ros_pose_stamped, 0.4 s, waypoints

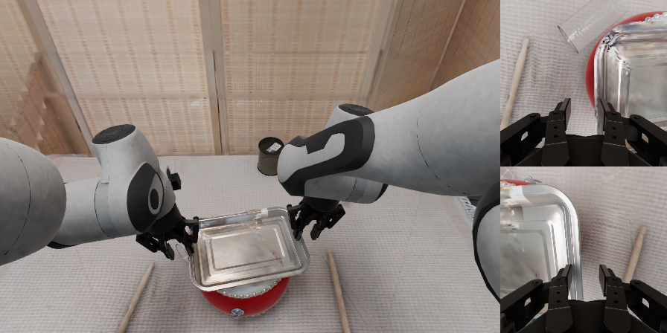R 374 -144 170, -9 18 -98, 12 -97 -20, 34. L 332 146 179, -4 -17 -98, 11 -98 16, 34. Camera -86 -2 834, 72 -2 -69, -3 -100 -1
right_pose: {position: {x: 0.3737, y: -0.1443, z: 0.1702}, orientation: {x: -0.992, y: -0.066, z: 0.041, w: 0.096}}
right_gripper: {position: 0.0337}
left_pose: {position: {x: 0.3324, y: 0.1463, z: 0.1789}, orientation: {x: 0.995, y: 0.055, z: -0.023, w: 0.084}}
left_gripper: {position: 0.0342}

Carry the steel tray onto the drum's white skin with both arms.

right_pose: {position: {x: 0.3398, y: -0.1909, z: 0.1441}, orientation: {x: -0.995, y: -0.032, z: 0.085, w: 0.043}}
right_gripper: {position: 0.0339}
left_pose: {position: {x: 0.3150, y: 0.2032, z: 0.1544}, orientation: {x: 0.996, y: -0.034, z: -0.072, w: 0.035}}
left_gripper: {position: 0.0345}
